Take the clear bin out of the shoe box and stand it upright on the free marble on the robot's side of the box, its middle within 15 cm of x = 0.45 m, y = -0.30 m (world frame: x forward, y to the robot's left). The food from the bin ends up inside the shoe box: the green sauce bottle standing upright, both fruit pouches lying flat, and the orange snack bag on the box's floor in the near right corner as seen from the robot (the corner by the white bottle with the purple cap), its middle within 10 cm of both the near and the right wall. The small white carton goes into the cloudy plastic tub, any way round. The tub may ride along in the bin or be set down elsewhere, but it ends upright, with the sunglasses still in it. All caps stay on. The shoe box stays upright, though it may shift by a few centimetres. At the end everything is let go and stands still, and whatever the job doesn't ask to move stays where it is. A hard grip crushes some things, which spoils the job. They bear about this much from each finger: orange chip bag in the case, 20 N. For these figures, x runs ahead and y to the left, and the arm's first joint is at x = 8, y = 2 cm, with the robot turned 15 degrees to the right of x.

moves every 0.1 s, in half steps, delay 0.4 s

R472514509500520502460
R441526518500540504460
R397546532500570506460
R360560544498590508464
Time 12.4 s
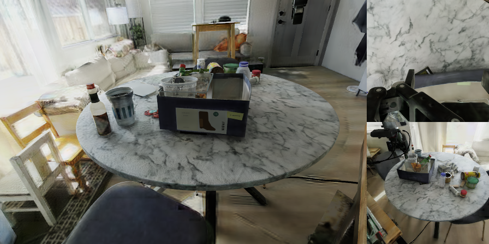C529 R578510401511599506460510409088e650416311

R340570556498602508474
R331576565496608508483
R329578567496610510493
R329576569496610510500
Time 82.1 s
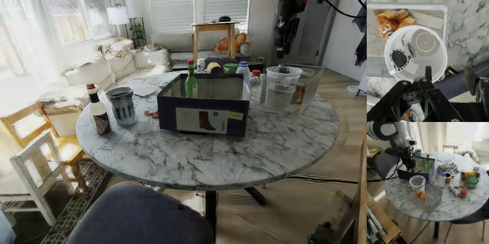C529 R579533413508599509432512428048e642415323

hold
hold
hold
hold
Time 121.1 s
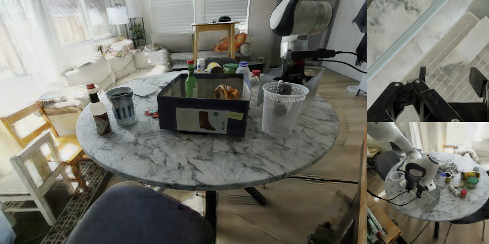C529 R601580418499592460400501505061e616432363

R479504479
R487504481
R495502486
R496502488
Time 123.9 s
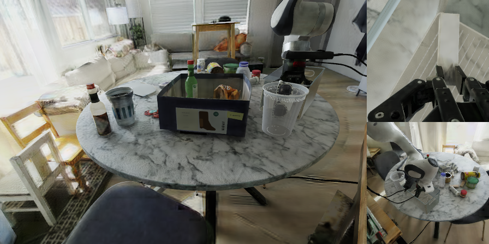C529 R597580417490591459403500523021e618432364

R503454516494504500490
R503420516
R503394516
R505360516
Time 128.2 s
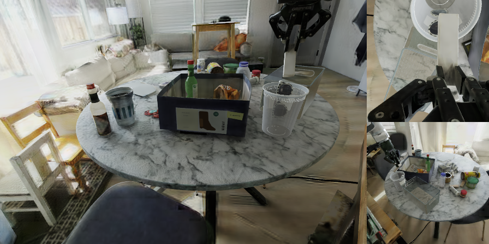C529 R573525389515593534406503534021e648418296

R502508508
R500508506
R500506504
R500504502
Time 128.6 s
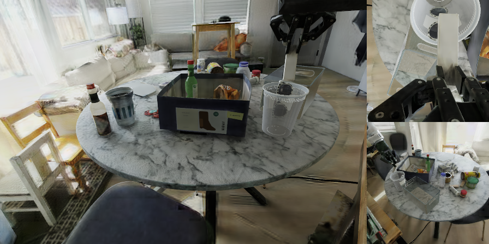C529 R572525386517589543406501535021e649420291

hold
hold
hold
hold
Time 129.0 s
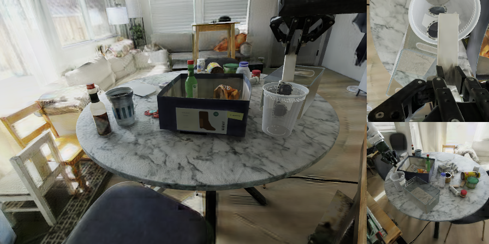C529 R572525386516588544406500535020e648420291

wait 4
R500528496
R498554492
R496580488
R493596486
R491600486
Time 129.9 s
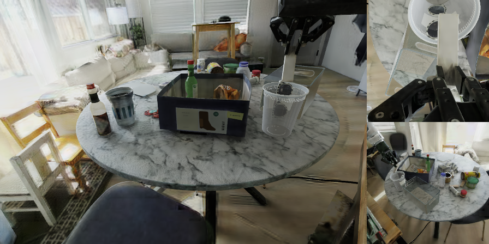C529 R572525387516588544406500535020e648420290

R487600485
R486594487496504502490
R486588487494504502490
R486578489494504502490
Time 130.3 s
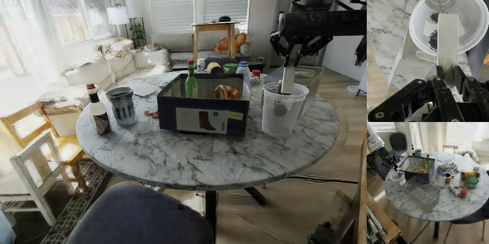C529 R572535385516587546405500533020e644420292

R486568493494504502490
R486562495496504502490
R486556495496504504490
R484540495496504504490
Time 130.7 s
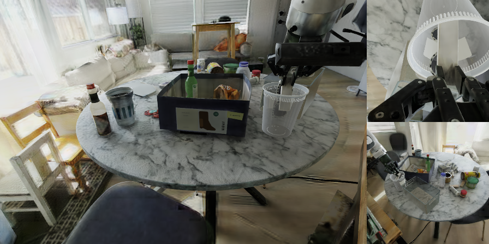C529 R572546384516587546405500532020e636418297

R482526497496504504490
R480514499496504504490
R480506499498504504490
R480504499498504504490
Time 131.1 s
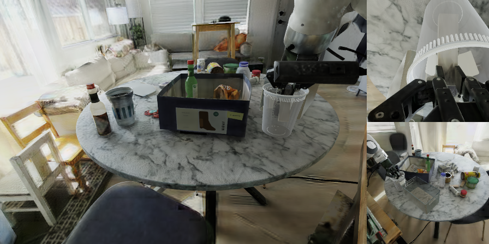C529 R573555383517587546405501532020e629417304

R482504499498504504490
R486506499
R490506500
R496504500
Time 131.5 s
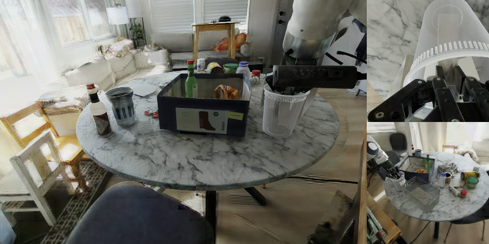C529 R572557383516588545405501532020e628417307

hold
hold
R504498502
R504498502
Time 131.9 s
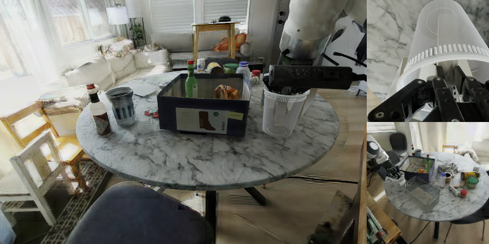C529 R570558383516588544406500533020e627416309

R504498502
R504498500
R502498500
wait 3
R502498500500500498514
R502498500500500498513
R502498500500500498513
R502498500500500500506
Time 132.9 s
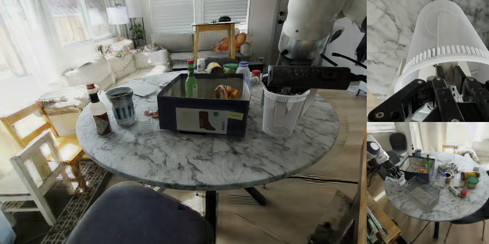C529 R570558383516589544406500534020e627416310

hold
hold
hold
hold
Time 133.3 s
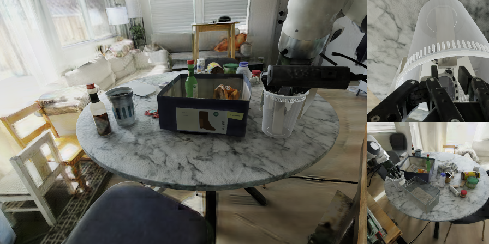C529 R570558383516588544406500534034e627416310

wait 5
R498478496
R498456494
R498434494
R498420494
R498392490490500504500
R499370484478500509500
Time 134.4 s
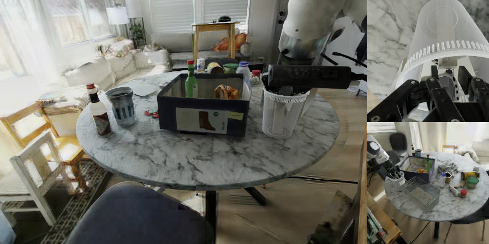C529 R570557383516589543406500534033e628416308

R497352482467498513500
R493346480465498515500
R491372482469498513500
R493400484476498509500
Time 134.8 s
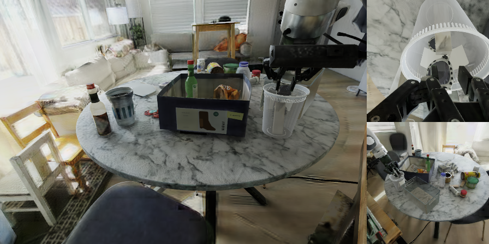C529 R570547381516591539406501535033e636417301

R494444490484498505500
R496474494490500502500
R496492498494500500500
R496496498
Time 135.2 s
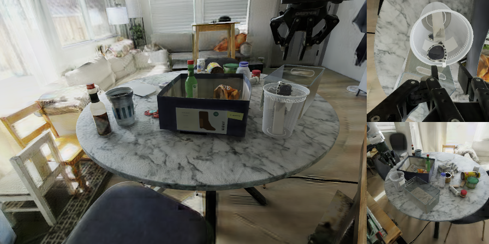C529 R569526379509596525406500534033e652420294

R496496500
R496496500
R496496502
R496496504
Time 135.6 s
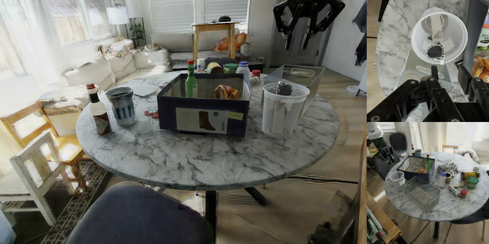C529 R569521378506598521406499533033e655421293

R496498504
R498502504
R500502504
hold
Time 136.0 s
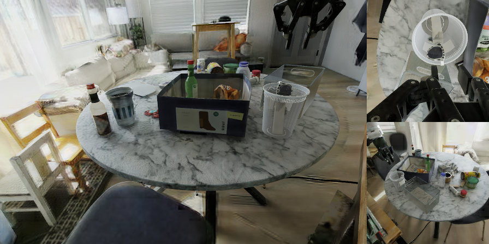C529 R569521377507598520406499534033e655421293

hold
hold
hold
hold
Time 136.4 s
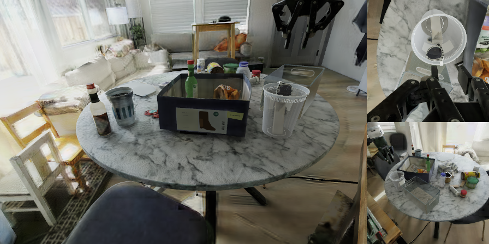C529 R568521377507598519406500534033e654420294

hold
hold
hold
hold
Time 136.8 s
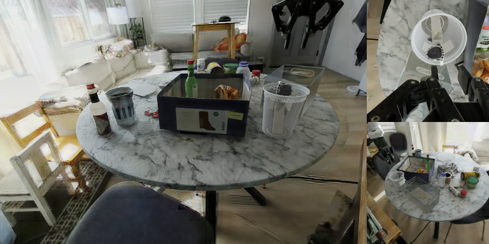C529 R568521378507598519406500534033e654420294

hold
hold
hold
hold
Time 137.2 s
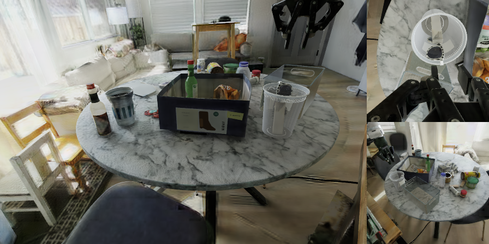C529 R568521378507598519406500534033e654420294

hold
hold
hold
hold
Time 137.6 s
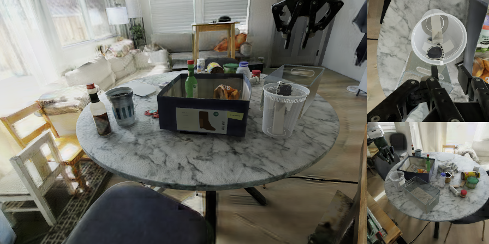C529 R568521378507598519406500534033e654420294

done
